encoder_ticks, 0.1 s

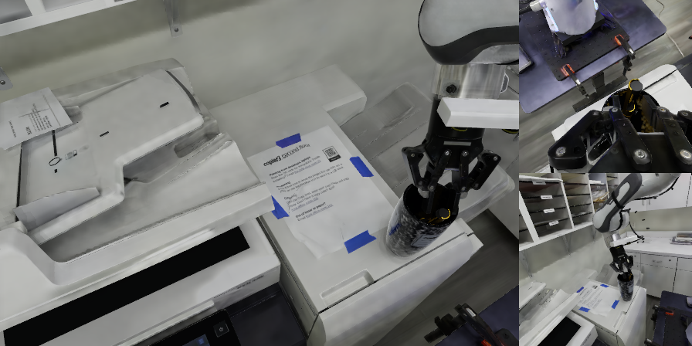R joints 3 -2 -21 -130 9 95 12, 348 -68 159, -48 33 -82, 56 83 0, 34. Camera 235 333 692, 48 -30 -82, -53 -85 0
2082,2021,1812,569,2146,3129,2186,34

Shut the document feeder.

2084,2019,1810,569,2144,3128,2189,34
